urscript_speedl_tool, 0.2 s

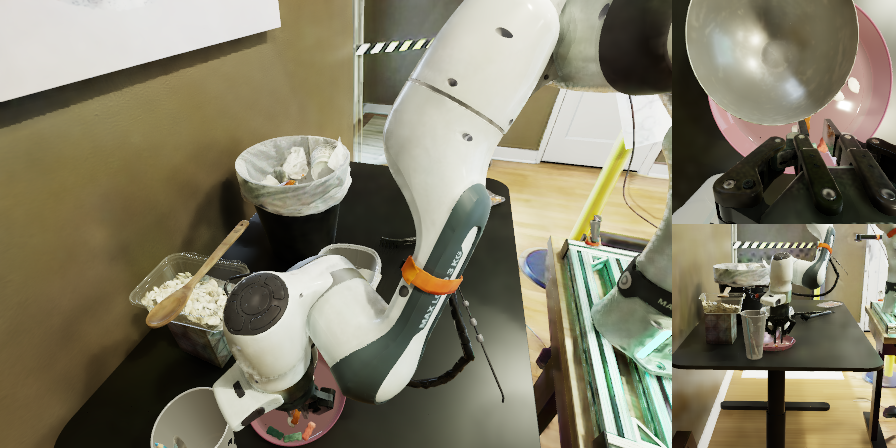R -87 606 274, 1 99 13, 99 1 -15, 23. Camera 642, -2 60 80, 100 4 0

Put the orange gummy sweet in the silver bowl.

speedl(in_tool([0.001, 0.000, 0.011, -0.02, 0.00, 0.00]), a=5)
rq_move(188)
